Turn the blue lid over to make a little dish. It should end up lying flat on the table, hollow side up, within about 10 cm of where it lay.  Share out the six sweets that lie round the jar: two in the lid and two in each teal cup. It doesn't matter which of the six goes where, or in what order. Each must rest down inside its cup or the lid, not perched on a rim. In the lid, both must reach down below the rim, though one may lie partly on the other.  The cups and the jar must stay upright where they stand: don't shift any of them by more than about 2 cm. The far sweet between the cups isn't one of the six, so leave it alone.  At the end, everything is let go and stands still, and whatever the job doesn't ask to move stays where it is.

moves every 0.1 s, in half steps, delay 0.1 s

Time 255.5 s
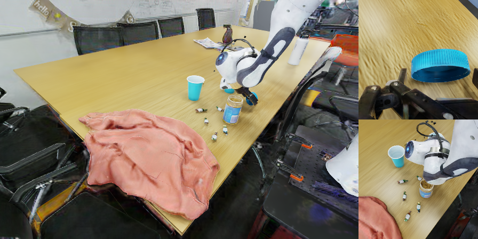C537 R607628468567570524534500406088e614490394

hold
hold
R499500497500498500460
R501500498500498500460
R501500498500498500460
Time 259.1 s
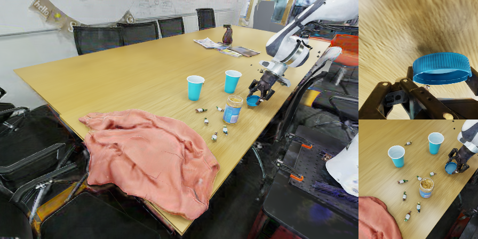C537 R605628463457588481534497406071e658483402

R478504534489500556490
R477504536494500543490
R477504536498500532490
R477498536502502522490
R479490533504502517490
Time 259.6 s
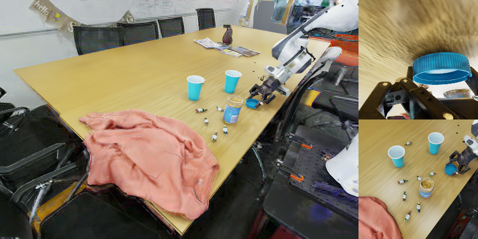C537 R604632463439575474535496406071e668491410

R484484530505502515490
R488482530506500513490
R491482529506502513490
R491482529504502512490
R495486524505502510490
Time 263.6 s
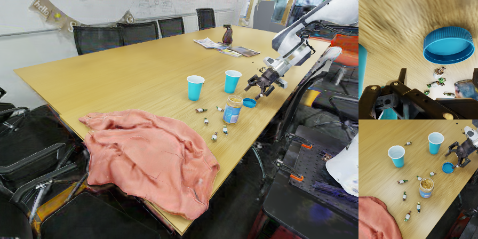C537 R601622471440577479536503407087e665487406

R450446442519492445469
R452458443521494446479
R458474447521494446490
R461484451521496446500
R461496457522496449500
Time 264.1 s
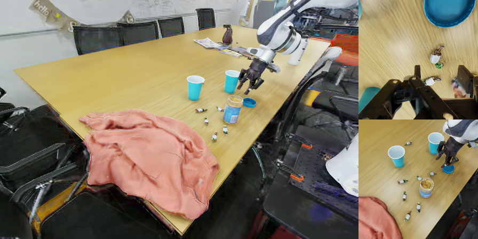C537 R586613463468594486545502411054e649476394

R463506462521498452500
R479506472516500465500
R492518482513502473500
R507526494511504478500
R511532500510504480500
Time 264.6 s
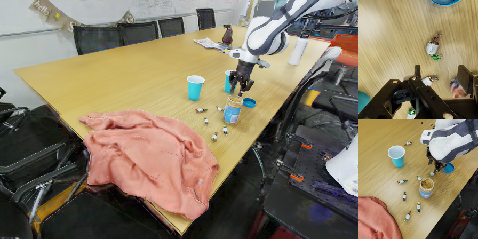C537 R578614457493600496550500413054e640475389

R506530500508504486500
R504532500505504491500
R504528501504504495500
R505528504
R505528504
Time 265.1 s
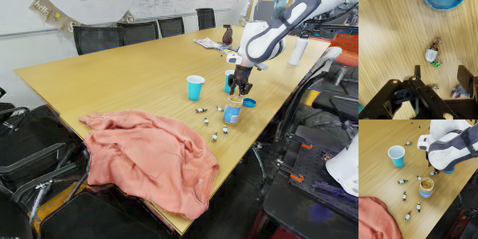C537 R578618456499600500550500413054e637477391

R504528501
R504526501
R502520501
R501514503
R503508503
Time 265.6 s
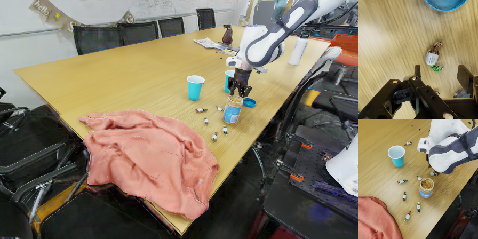C537 R578622456499600500550500413054e637478393

R503506503
R503506503
R504506501
R502506501
R502504501
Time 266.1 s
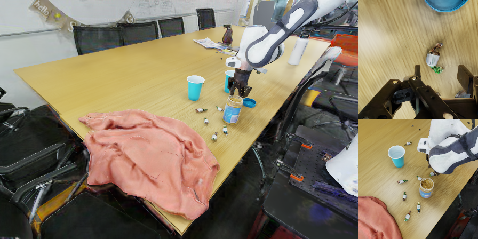C537 R579622457500600500549500413054e637478393

hold
hold
hold
hold
R499522502
R499544502
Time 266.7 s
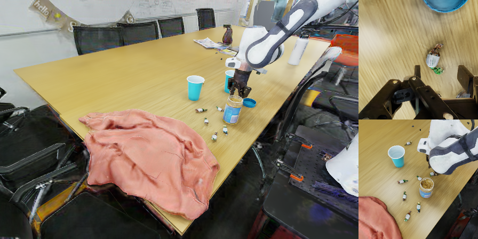C537 R579623457500600501548500412054e636479394

R497558501
R496564500
R494552500
R493538502
R495522502
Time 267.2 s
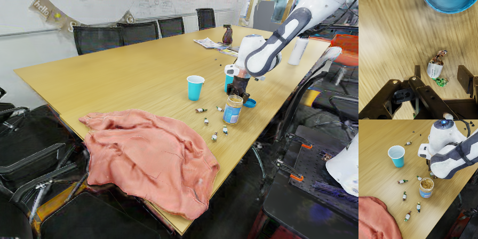C537 R579632457500600500548500412054e635483399

R495510502
R497504503
hold
R497500501500500500460
R498500499500500500460
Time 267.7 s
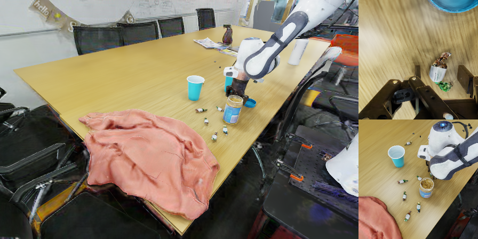C537 R579634457500600500548500412053e634485400

R498500499500500500460
R499500497498500499460
R501498496498500499469
R502498494498500499478
R502498494498500499478
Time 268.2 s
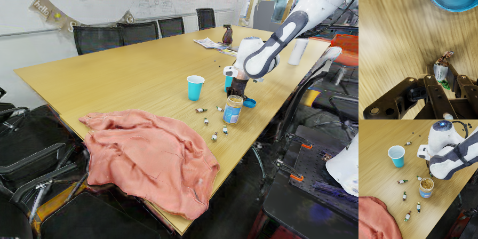C537 R578634457500600501548501412022e634484400

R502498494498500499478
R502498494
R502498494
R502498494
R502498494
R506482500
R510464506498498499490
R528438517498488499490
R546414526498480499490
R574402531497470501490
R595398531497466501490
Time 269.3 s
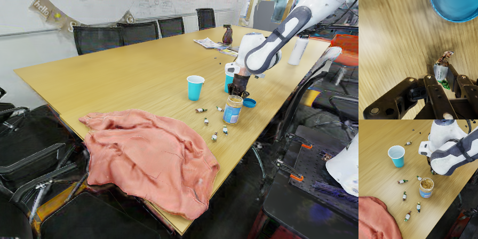C537 R581628461501600501553500415022e636482398

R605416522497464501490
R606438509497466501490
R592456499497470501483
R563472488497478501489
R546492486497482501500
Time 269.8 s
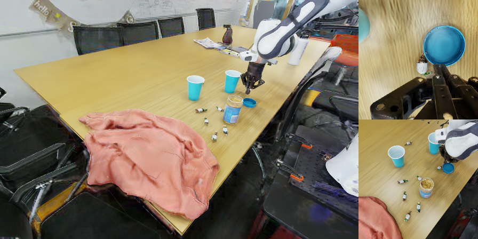C537 R599617468501600501568501427003e645476392

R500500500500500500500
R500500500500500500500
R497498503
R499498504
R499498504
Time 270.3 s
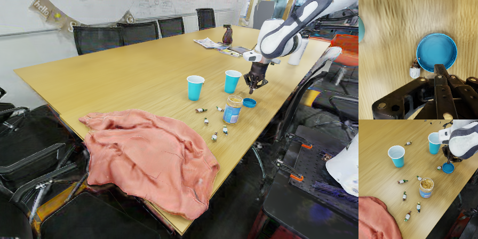C537 R602617468501600501570500428000e646475391

R479498498500496500540
R460500493500494500540
R444506489499490502540
R437512486499488502540
R442516488497488501532
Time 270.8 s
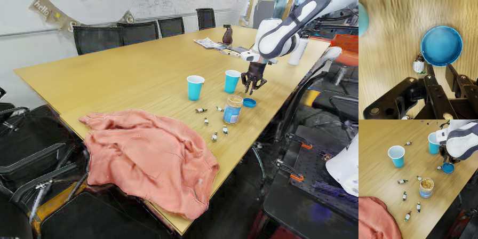C537 R597617467500600501572500431027e645475391

R453518495498490499522
R464516499500492500513
R474518501
R482518502
R484520502
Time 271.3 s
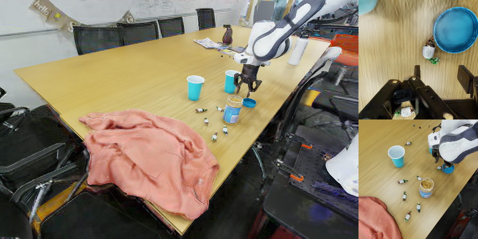C537 R590619464500600500576500435054e642477393

R485520505
R485522505502498501500
R484520507
R488516508
R490510509
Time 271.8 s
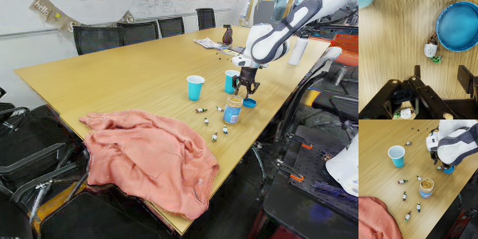C537 R589622464501600499577499436054e642479395

R492506510
R495504509
R495504507
R499504504
hold
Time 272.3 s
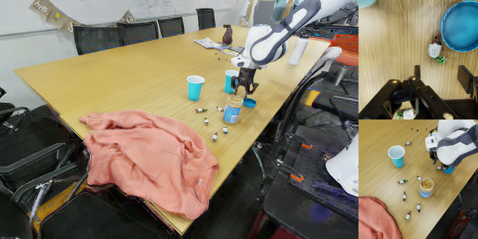C537 R587623464500600500577500436054e641479396

hold
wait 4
R500510500
R501522498
R501538498
R499548497
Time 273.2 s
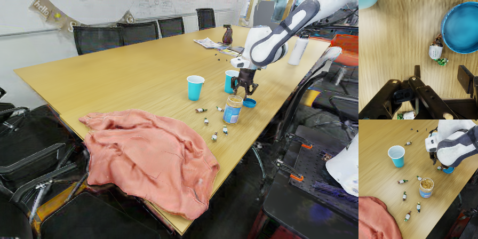C537 R588624465500600501577500436054e641480397

R500550500
R499544502
R503534508
R506526513
R510516519
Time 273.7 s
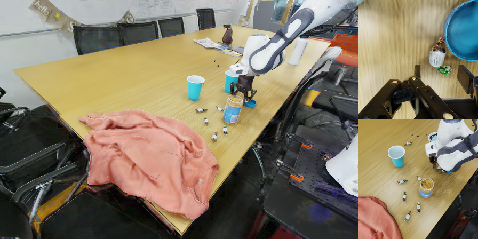C537 R588632465500600501577500436054e640484402

R511510521
R512506520
R512504518
R511504515
R510502513
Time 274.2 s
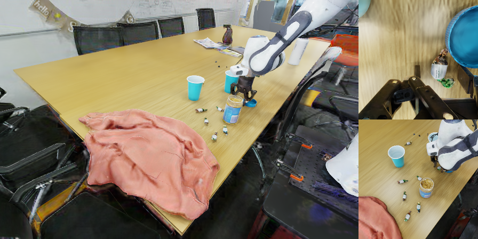C537 R590634468501600501576500435054e640486404

R508502507
R505502504
R506500502497496501460
R506500502497496501460
R506500502497496501460
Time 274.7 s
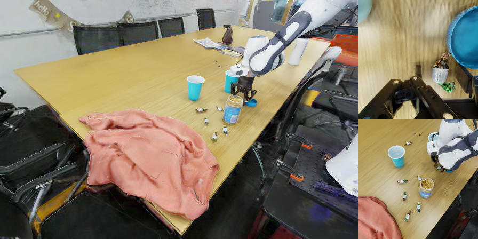C537 R590634469501600501576500435047e640486404

R504502500497496501460
R503504497497498501469
R500504494497498501479
R498504493497500501479
R498504493497500501479
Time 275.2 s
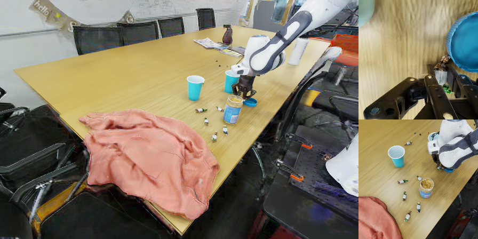C537 R591634470500600501577501436021e640486404

R498504493
R498504493
R498504493
R498504493
R500486494
R500468494
R504436495
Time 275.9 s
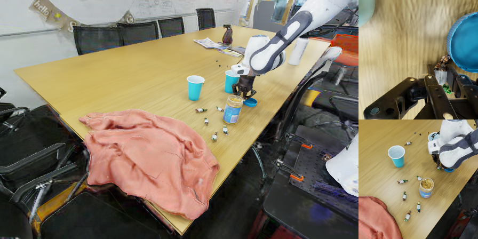C537 R591634470500600501577501436021e641486404

R508404497
R528372500
R547352501
R574380499
R591418492
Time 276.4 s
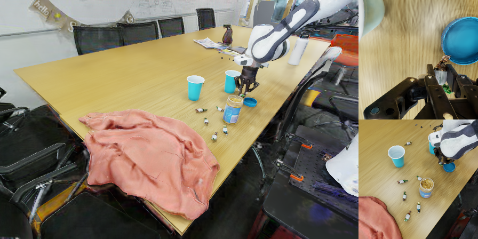C537 R593621472499600500577501436021e644481399

R591454486
R569492482
R547510484
R527518487
R517518496
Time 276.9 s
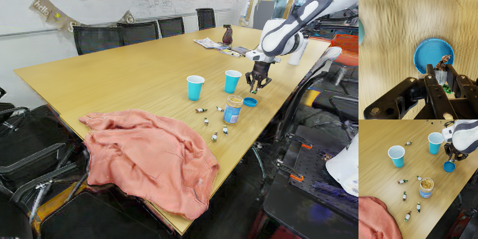C537 R607617471500600498577499436021e649476393

R510514502
R509512505
R507510509
R505510508
R505510508507500498490
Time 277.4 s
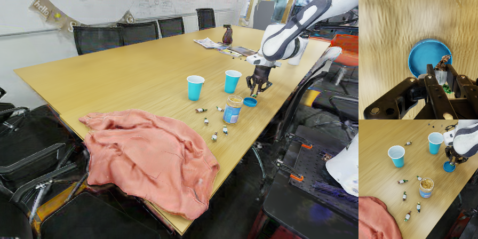C537 R608622469499600497577499436021e649478395

R505510508507500498490
R505506510507500498490
R503500510507500498490
R503494510508500497490
R502490511508500497490
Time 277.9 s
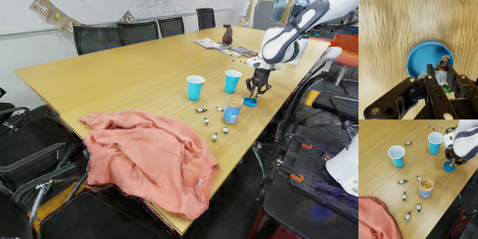C537 R608625469499600497577499436021e649479398

R502488511508500497490
R502488511508500497490
R503488510505502498490
R502488505
R504488501
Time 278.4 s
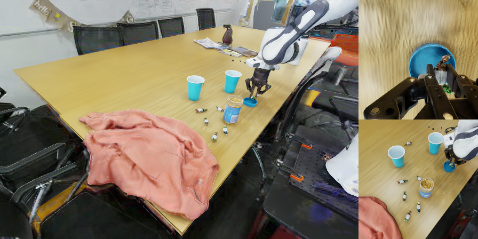C537 R608625470499600499577500437021e648479398

R504488501
R503492499
R504496495
R503500493
R503502493
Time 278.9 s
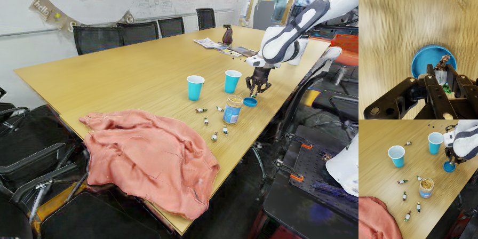C537 R608623472499600501577501436021e648478397

R503502493
R502502494
hold
hold
hold
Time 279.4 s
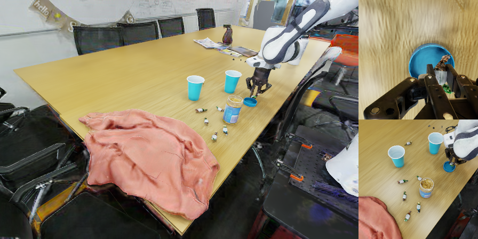C537 R608624470500600500577500436021e648479397

hold
R497516497
R494536493
R494548493
R490556498
R487554506
R486548509
R487538512
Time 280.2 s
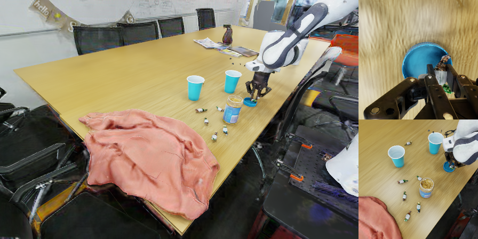C537 R609629468501600499577498436021e647480398

R488528515
R487522516
R487518516
R487518516503500503514
R485518516503500503507
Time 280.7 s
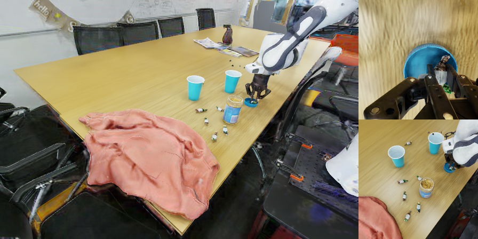C537 R609631468501600499576498436021e647481400

R485518516503498503507
R489516513
R492514510
R497508507
R499502504
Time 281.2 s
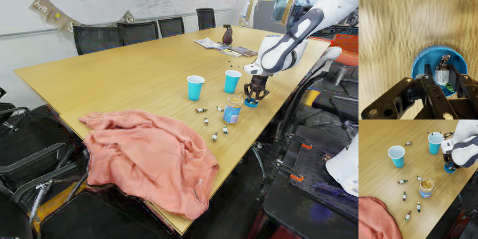C537 R608633469500600500577500436028e647483402

hold
hold
hold
R501478498
R501458498
R504434474505496498500
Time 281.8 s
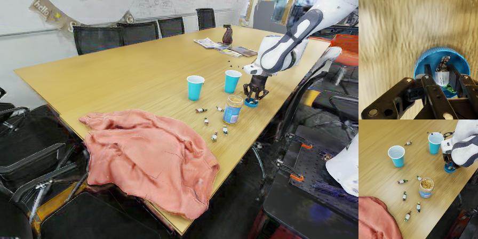C537 R607633470500600500577500436028e647482401

R506412446508492497500
R508412413511488494510
R513420389516484491510
R517432378519482490509
R519450402516488491500
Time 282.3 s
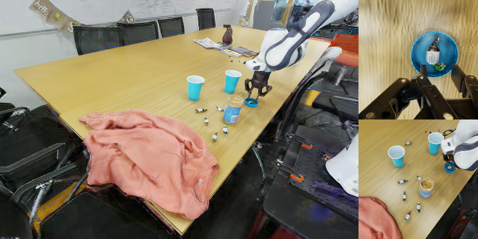C537 R606624464501600507581503441038e646476392

R517458401516490491500
R516460403518488492500
R513462396521486491500
R515468418516490493500
R511468416517492494500
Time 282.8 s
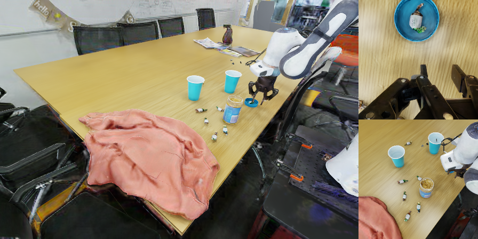C537 R605619447505599516587504450039e645469378

R509468416520490493500
R503468405523488492500
R506472423517492494500
R498472422519490495500
R491472424522488493500
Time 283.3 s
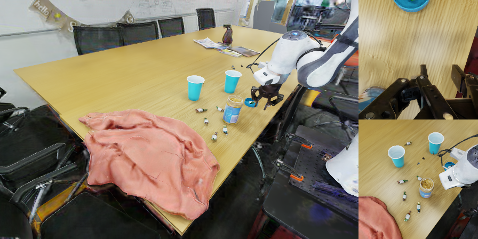C537 R603617433506596526591506458039e646466366

R484474414523486492500
R492478432518492492500
R486478437521492491500
R485478440523490490500
R476480435527488487500
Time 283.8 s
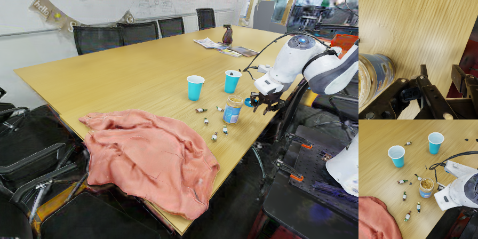C537 R595615420504594534594508467039e645464357

R488482453524492488500
R482482459526492489500
R476484463526490489500
R463486458528488487500
R472486472523492490500
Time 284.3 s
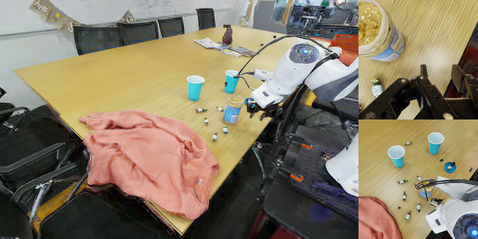C537 R587614408505590544597507476039e643464350

R460488476525492490500
R451492477525490490500
R436498471526488489500
R451502477518492492500
R443506476516492491500
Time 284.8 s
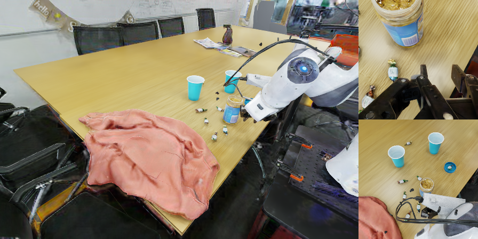C537 R577612401503582556599505486039e640465349

R439510481519492490500
R431510478519490490500
R442512478514492491500
R450522485512494492500
R461526496514496492500
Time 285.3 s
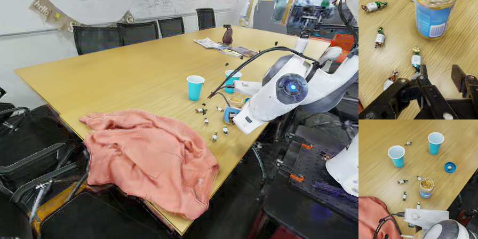C537 R565613396501577564600503495039e632468361

R466530500513496494500
R472530500511496494500
R482522502507498494500e461526539
R495520509506502496500e470520527
R501514515505502498500
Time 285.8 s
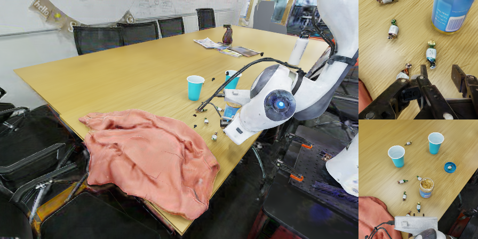C537 R558618394500574568600501499039e624473372

R506512517507502498500
R508512518505502498500
R508512518506502496500
R506512517505502498500
R505506515507502498500
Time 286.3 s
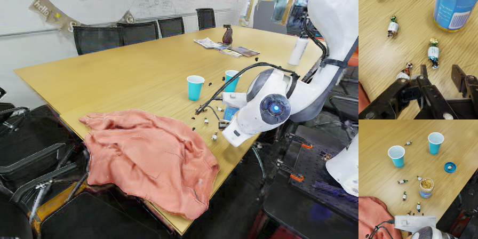C537 R558622395500574567600500499039e621475375

R506502511507502498500
R507496509507502498500
R507492509507502498500
R507490509507502498500
R506490511507502498500
